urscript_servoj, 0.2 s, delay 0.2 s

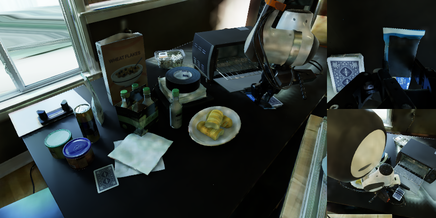R joints -41 20 6 -157 35 184 -32, 289 -261 63, 9 -7 -99, 61 79 0, 40. Camera 177 511 545, 51 -62 -59, -80 -60 -4
servoj([-0.7167, 0.3462, 0.1065, -2.7477, 0.6100, 3.2184, -0.5588])
rq_move(139)

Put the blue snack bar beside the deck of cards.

servoj([-0.8775, 0.5357, 0.2493, -2.7082, 0.5929, 3.3740, -0.5832])
rq_move(255)
